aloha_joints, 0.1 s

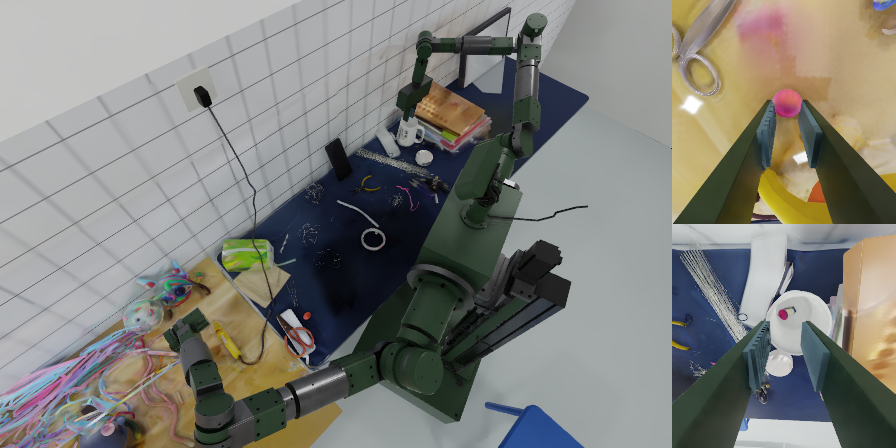R joints 44 26 -45 -93 109 83 37, 384 -574 152, 2 3 -100, -27 -96 -3, 28. L joints -41 42 75 -95 -121 51 -78, 499 587 12, -1 0 -100, 87 -50 -1, 21. Camera 51 574 1162, 27 -45 -85, -86 -51 0
[-0.719, 0.742, 1.309, -1.659, -2.104, 0.884, -1.360, 0.25, 0.763, 0.461, -0.790, -1.630, 1.903, 1.450, 0.643, 0.32]

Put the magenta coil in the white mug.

[-0.743, 0.739, 1.309, -1.663, -2.108, 0.907, -1.358, 0.00, 0.763, 0.461, -0.790, -1.630, 1.903, 1.450, 0.643, 0.31]
